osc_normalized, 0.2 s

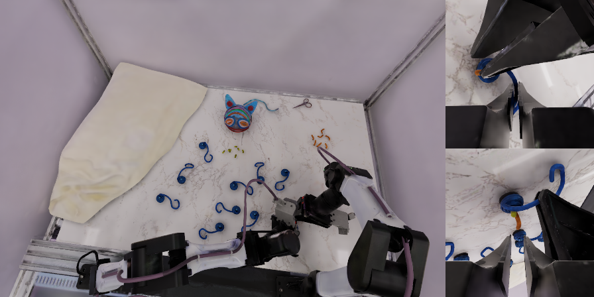R 214 -259 59, -30 32 -90, -90 21 37, 15. L 169 -269 39, 53 -67 -52, -40 -74 54, 5. Camera 54 -30 864, 44 2 -90, 6 -100 1

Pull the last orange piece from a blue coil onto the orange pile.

[0.000, 0.000, 0.000, 0.000, 0.000, 0.000, 0.63, 0.007, -0.003, -0.005, 0.011, -0.001, 0.000, 1.00]
